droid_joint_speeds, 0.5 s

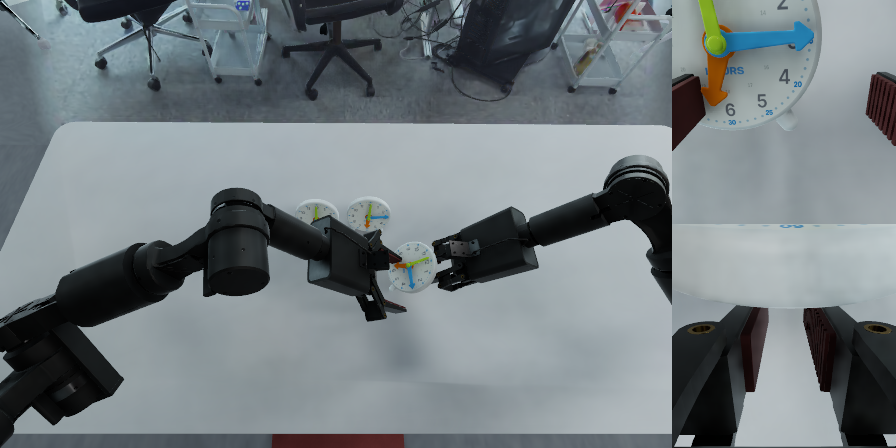R joints -71 58 93 -103 79 89 -48, 440 -137 73, -1 59 -80, 100 1 -1, 22. L joints 30 89 -51 -82 -57 72 14, 411 -96 106, 0 -64 -77, -100 0 -1, 85. Camera 208 24 740, 46 -1 -89, 0 -100 1

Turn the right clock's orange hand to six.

[0.00, 0.00, 0.00, 0.00, 0.00, 0.00, 0.00, 1.00, 0.02, -0.01, 0.00, -0.02, 0.00, 0.00, 0.00, 0.00]
